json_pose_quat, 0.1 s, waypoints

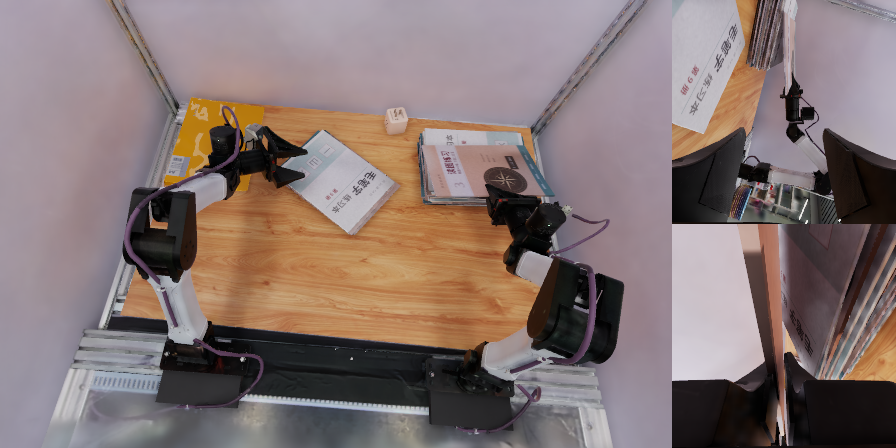R 442 -360 129, 95 5 -31, -31 -2 -95, 6. L 461 129 158, 45 -86 -25, 29 -12 95, 68. Camera -42 17 921, 41 1 -91, 7 -100 2
{"right": {"position": [0.442, -0.360, 0.129], "rotation": [0.425, -0.589, 0.557, -0.403], "gripper": 0.006}, "left": {"position": [0.461, 0.129, 0.158], "rotation": [0.608, 0.743, 0.265, 0.087], "gripper": 0.068}}

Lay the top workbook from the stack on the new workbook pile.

{"right": {"position": [0.425, -0.324, 0.152], "rotation": [0.445, -0.612, 0.543, -0.364], "gripper": 0.000}, "left": {"position": [0.462, 0.111, 0.161], "rotation": [0.622, 0.740, 0.253, 0.051], "gripper": 0.071}}
